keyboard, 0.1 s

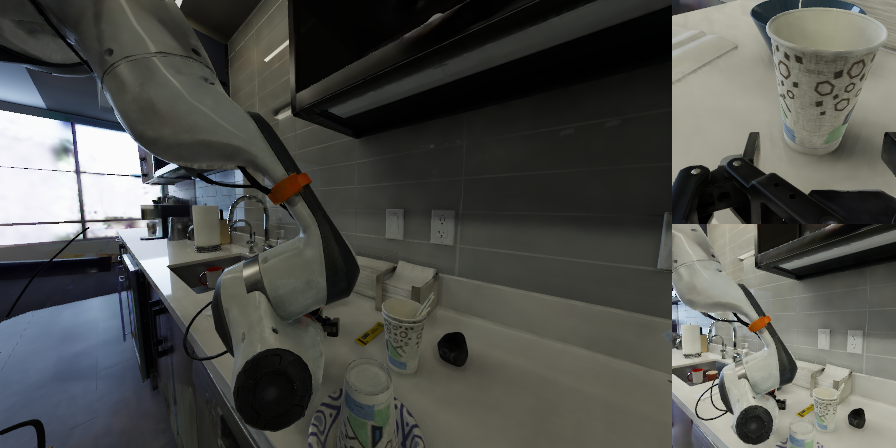R -72 286 493, -5 35 93, 100 0 5, 88. Camera 340, 0 10 100, 100 0 0

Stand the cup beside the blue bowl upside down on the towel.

> r1
